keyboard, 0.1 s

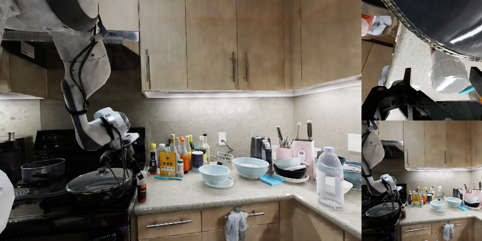R -203 268 688, 39 90 18, -45 2 89, 80. Camera 396, 0 1 100, 100 3 0

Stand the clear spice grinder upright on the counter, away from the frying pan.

> r1
